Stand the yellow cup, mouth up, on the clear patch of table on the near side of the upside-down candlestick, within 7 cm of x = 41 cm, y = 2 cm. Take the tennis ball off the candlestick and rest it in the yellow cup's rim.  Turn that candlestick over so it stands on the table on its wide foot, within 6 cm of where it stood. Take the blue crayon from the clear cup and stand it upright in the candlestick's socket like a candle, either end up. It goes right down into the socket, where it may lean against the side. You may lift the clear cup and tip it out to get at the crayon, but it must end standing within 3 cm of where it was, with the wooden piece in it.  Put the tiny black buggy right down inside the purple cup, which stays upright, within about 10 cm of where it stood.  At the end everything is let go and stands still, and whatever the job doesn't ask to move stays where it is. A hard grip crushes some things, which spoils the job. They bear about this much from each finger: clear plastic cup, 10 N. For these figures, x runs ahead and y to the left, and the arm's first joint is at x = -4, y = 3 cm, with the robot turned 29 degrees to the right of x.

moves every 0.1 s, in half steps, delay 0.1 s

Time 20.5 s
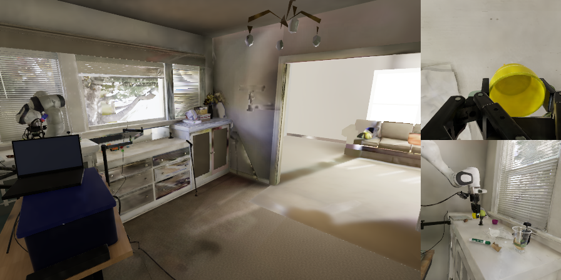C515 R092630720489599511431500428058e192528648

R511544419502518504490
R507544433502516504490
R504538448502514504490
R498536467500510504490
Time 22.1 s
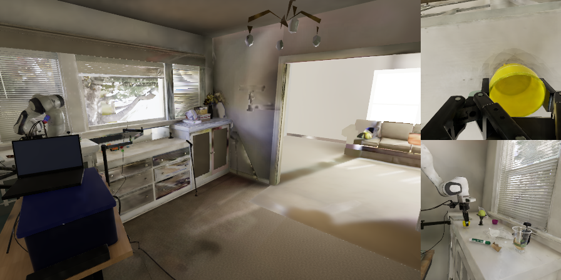C515 R096646705489598514423500436058e194529643

R483502498
R486502499
R489502501
R493500504
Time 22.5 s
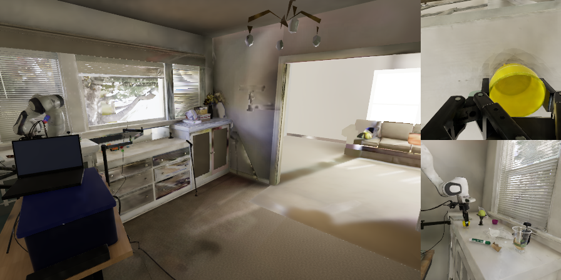C515 R095647704488598513423499436058e194528644

R494498506
R496496505
R496498502
R500498500
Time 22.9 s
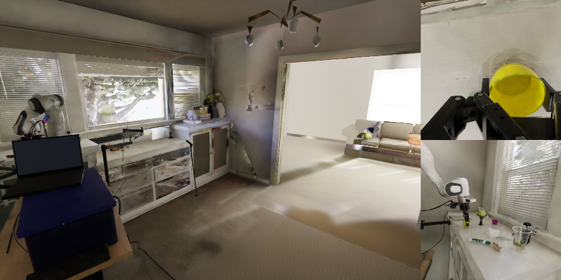C515 R094647705488598513422499437058e193528644

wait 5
R504500498
hold
hold
R504500498499500498516
R504500498499500498516
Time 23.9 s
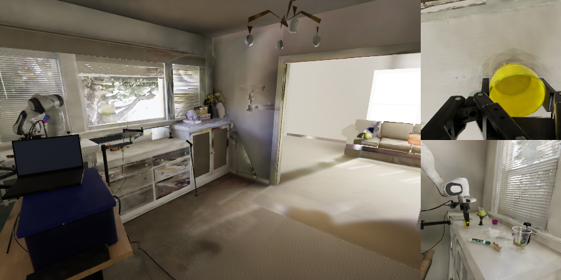C515 R094647705488598513422499437058e193528644

R502500499499500498516
R502498499500500500510
hold
hold
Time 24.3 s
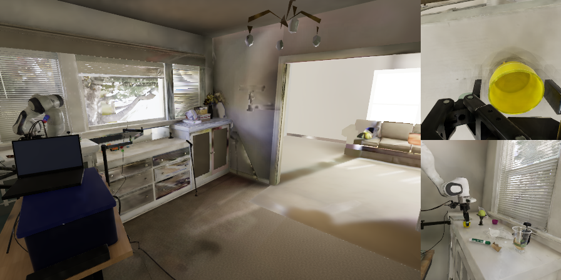C515 R094647705489599513422499437074e193528644

hold
hold
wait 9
R498464501499500498514
R496426502499500498514
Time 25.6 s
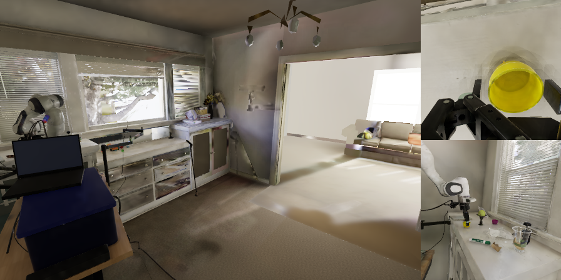C515 R094646705489599513422499437075e193528644

R481408510496500497512
R467406520
R438412536493498495500
R413422549488498491500
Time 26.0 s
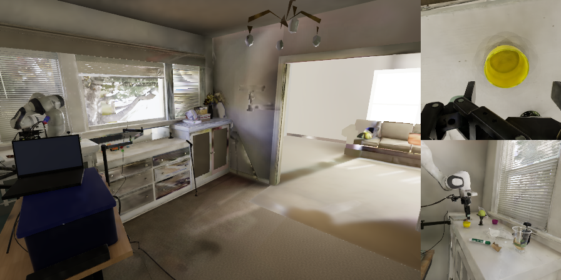C515 R092634705490599512422500437088e195529642

R388426567484498488500
R371430581483498486500
R363436592484496483500
R358438595483498482500
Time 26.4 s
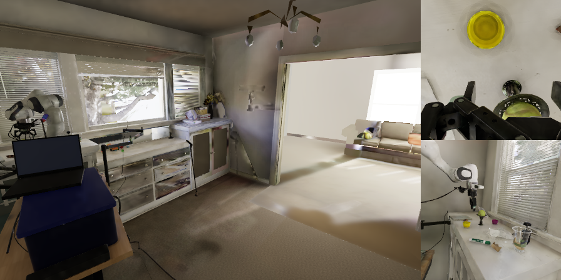C515 R079619709493600506423498436088e187528650

R391464577488498486500
R425490559493502490500
R459510542498502492500
R482514530501504493500
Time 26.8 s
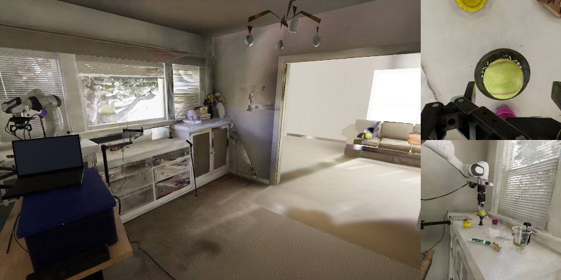C515 R065612717497600498424497435088e174529664

R490512524503504494500
R493510522504504495500
R494510519505504497500
R496510514
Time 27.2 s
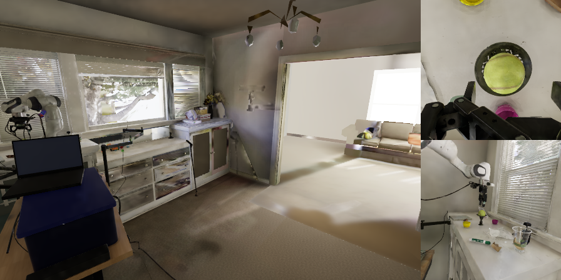C515 R064612719499600499424498435088e171530667

R498506508
R497502504
hold
hold
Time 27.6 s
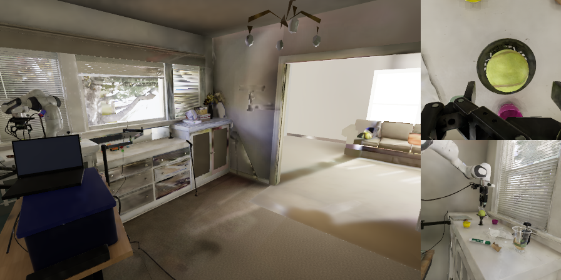C515 R063613720500600500423500436088e170530668

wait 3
R500524500
R500544500
R500558500
R502562499
R504556498
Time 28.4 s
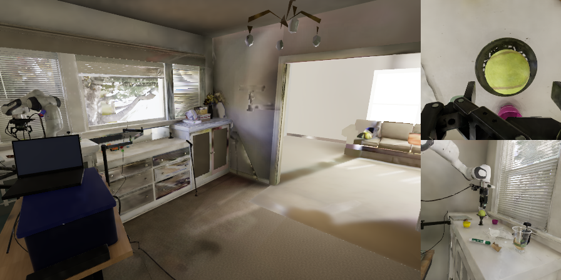C515 R063617720500600500423500436088e169530668

R504546498
R504536498
R504532498
R504528498
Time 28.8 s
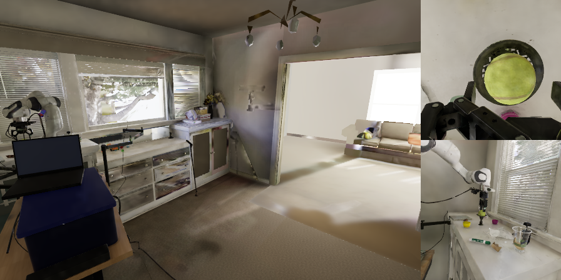C515 R063623720500600499423500436088e168531670

R504528498
R504528498
R504526498
R504522498
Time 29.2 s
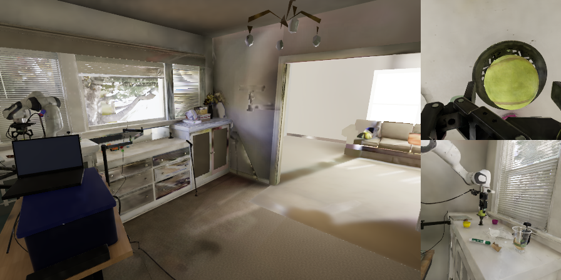C515 R063626721500600499423500436088e168531670

R504516498
R504512498
R504510498
R504510498500500500460
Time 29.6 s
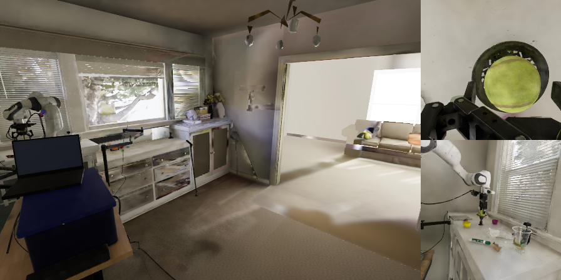C515 R063627721500600499423499436088e168531670

R505508497500500500460
R504506498500500500460
R502502499500500500460
R502500499500500500460
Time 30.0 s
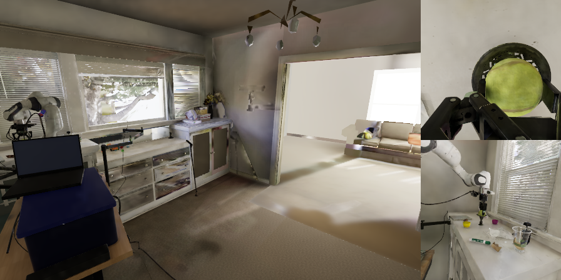C515 R063628720500600499423500436064e168531670

R502498499500500500460
R502498499500500500460
R502498499500500500460
hold
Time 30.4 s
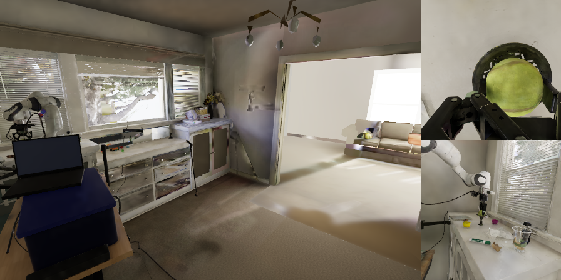C515 R063628720500600500423500436063e168531670

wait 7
R504464498
R505430497
R514422492
R520426487
R539454475
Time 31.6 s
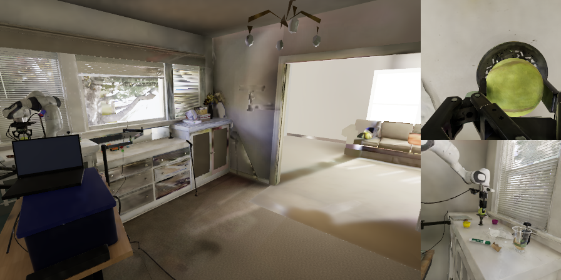C515 R064622721499600502423501436063e170530668

R555478463
R575502453495498498490
R590514447495496498490
R595516444496496500490
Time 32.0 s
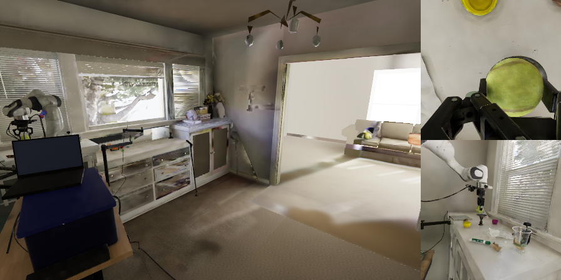C515 R071619717500600502422501437063e176529662

R569508459
R565512460498496505490
R566518458498496505490
R559520462497496506490
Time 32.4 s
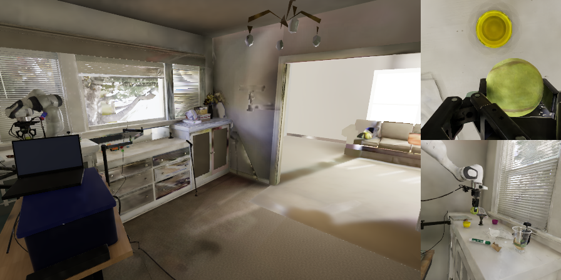C515 R083621711502600501422502437063e184528654

R557530462497496506490
R552536465498496505490
R535530472498496505490
R522536477497496504490
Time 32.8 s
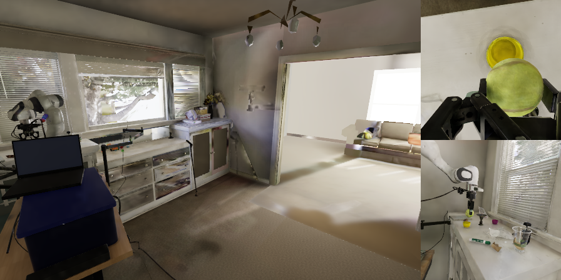C515 R092627707502600501422502437063e190528647

R508536485496496505490
R501536488496496505490
R495532491496496505490
R492528493496496505490
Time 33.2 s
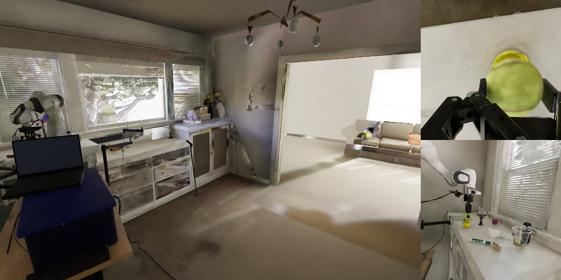C515 R096632705502600501422502437063e192528646

R487522493496496505490
R485520492496496505490
R483520493496494505490
R480520493495494503490
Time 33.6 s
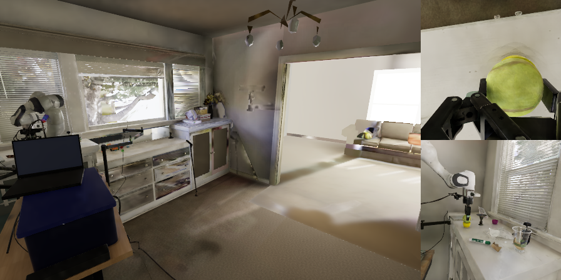C515 R097636705501600502422502437063e192528646

R480520493495496503490
R478516493495496503490
R479510495495496503490
R478506493495496503490
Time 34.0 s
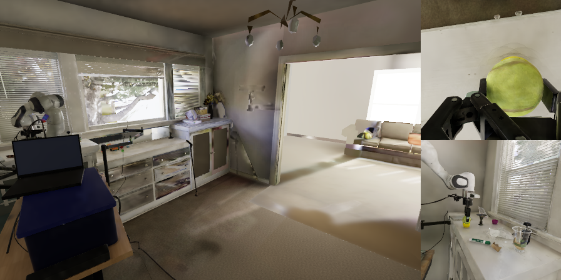C515 R097638705501600502422502437063e192528646

R480504493495496503490
R480502493495496503490
R480502493495496503490
R482502496496496502490
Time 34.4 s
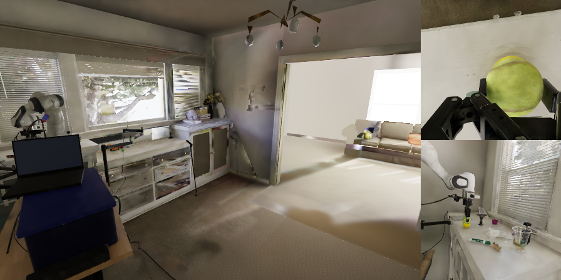C515 R096639704500600501422501437063e191528646

R485500497
R488498499
R491496500
R495496503
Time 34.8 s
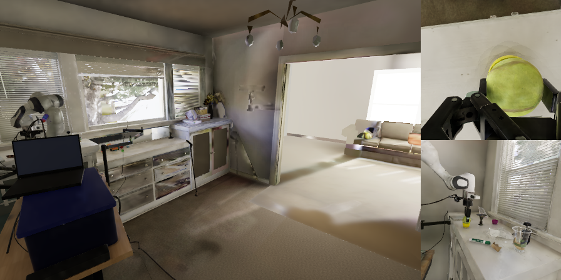C515 R095639704500600500423500436063e190528647

R499498503
hold
R504500503
R505500502
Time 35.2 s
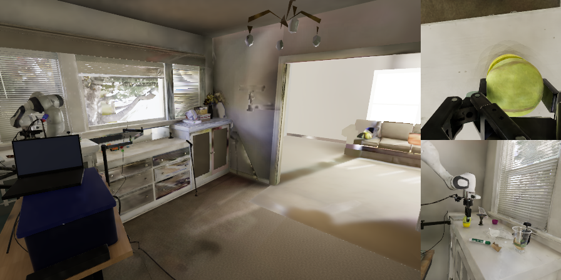C515 R094639704499600500423499436063e190528648

R505498502
R505498502
R505498502
R505498502
R504498500
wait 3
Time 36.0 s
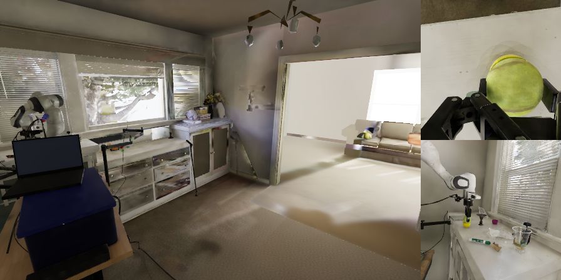C515 R094639704500600500423500436063e190528648

R502498499500500500519
R500498500500500500519
R500498500500500500519
R500498500500500500513
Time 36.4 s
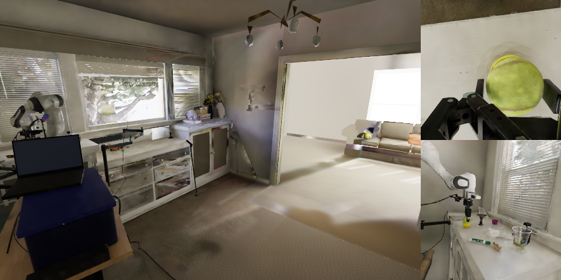C515 R094639704500600500423500436074e190528648

hold
hold
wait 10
R503460501500504500500
R501418502503508501500
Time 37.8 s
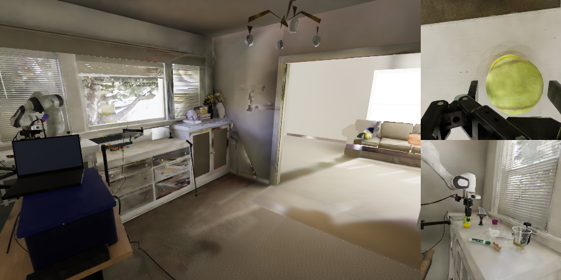C515 R094639704500600500423500436082e190528647

R499408510503510501473
R494412519504512503473
R494444535504516503475
R492472552503520501486
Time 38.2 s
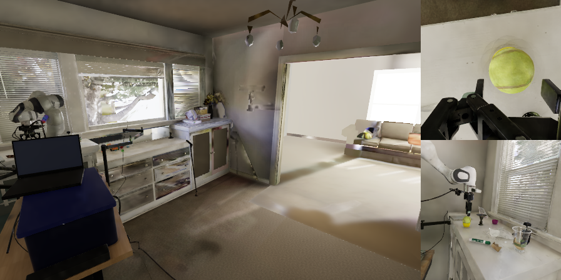C515 R094627705499600501422500438064e193528644

R489494576503526501500
R487506593502528499500
R481514608504528498500
R478516587504522498500
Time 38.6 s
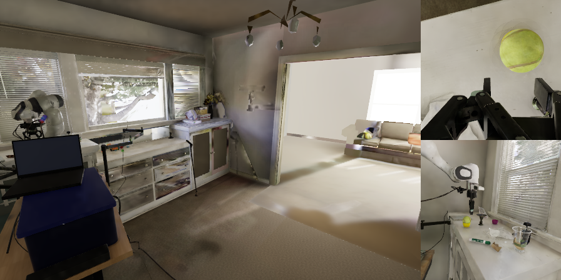C515 R095624714498600503416500446055e191528645

R473518589504522500500
R472518595507524501500
R469518607507526501500
R474516587507520501500
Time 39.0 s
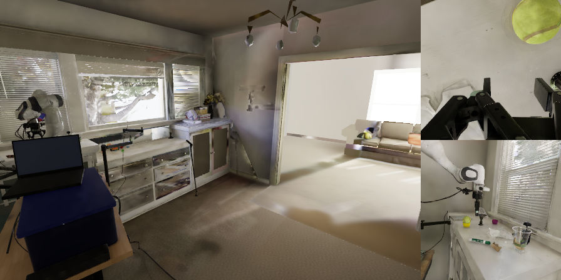C515 R094625725499600504411501455055e186528651

R472518592505522502500
R472520597507524501500
R470520609507526501500
R473518589507520501500
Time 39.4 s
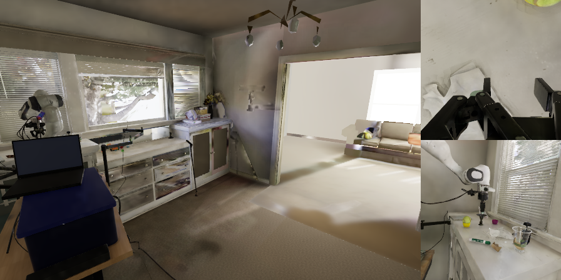C515 R093626736499600506407501464055e182528658

R472520592507522501500
R471520598507524501500
R472520608507526501500
R473520589507520501500
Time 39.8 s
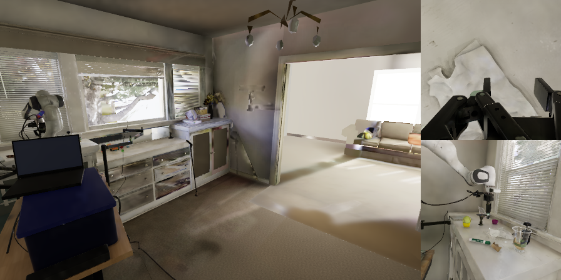C515 R091626747499600508404501474055e178528665

R473524594507522501500
R472524599507524501500
R470524609507526501500
R474522591507520501500
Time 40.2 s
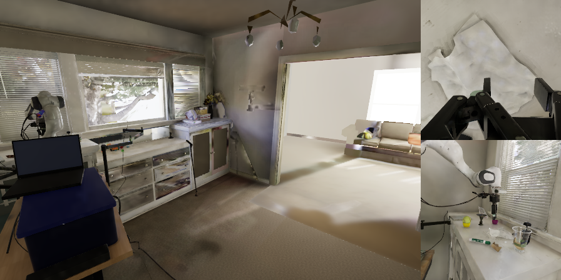C515 R090627759499600510401501483055e174530672

R474526596507522501500
R473526598507524501500
R473526610509526500500
R475524588506520499500
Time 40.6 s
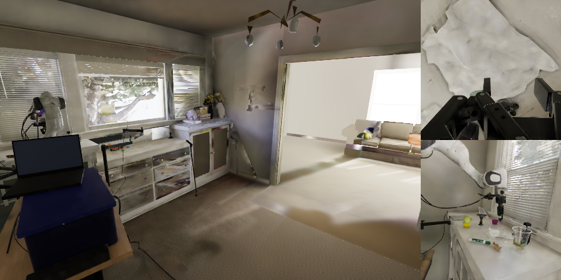C515 R088628770499599511400500493055e171533680

R475526593506522499500
R476528595506524499500
R479526595507524496500
R482526580507520496500
